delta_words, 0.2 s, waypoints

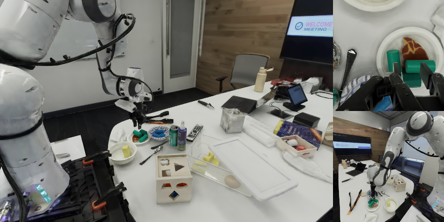R -174 542 883, -3 100 -4, -77 0 64, 36. Camera 655, 0 45 90, 100 0 0

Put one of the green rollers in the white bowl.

R left 5 down 12 away 25 tipaway 2 tipright 1 close 1
